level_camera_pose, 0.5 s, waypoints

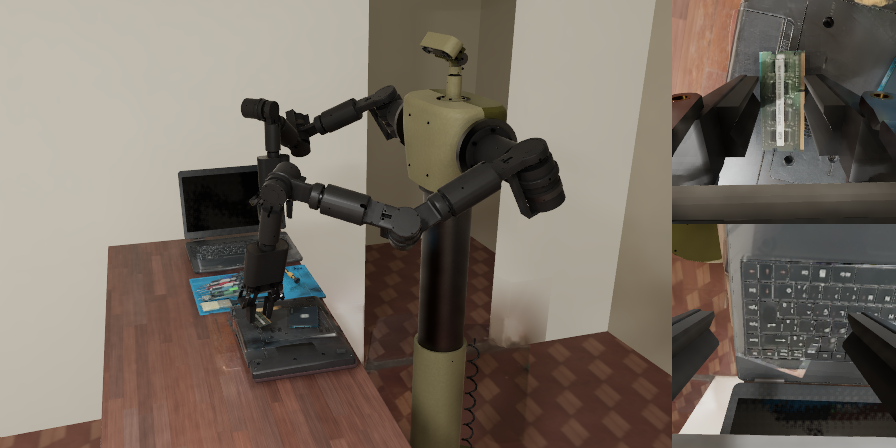R -187 747 2088, 0 100 -1, -95 0 -32, 76. L -181 775 1507, -16 95 25, 87 1 49, 29. Camera 852, 0 34 94, 100 0 0
R453687772500600499405500468076 L455694627484595525587501549029

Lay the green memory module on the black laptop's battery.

R453687772501600499405500468078 L450699617485596525586500552028
